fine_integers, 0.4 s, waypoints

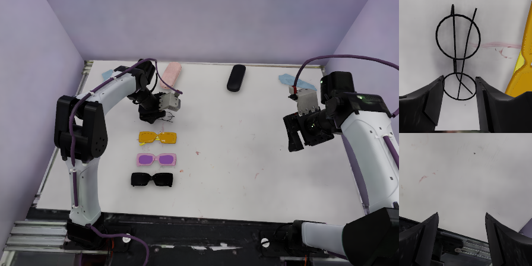R 268 -312 173, 30 13 -94, 36 -93 -1, 64. L 447 186 32, 7 -31 -95, -100 -4 -6, 43. Camera -46 -12 778, 49 1 -87, 3 -100 0
26835,-31240,17268,-29793,-5599,-5000,6400,44670,18550,3173,21052,-20481,4038,4295

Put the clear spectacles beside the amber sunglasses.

26833,-31238,17265,-29793,-5600,-4999,6298,43964,18612,2224,20659,-20408,3976,0
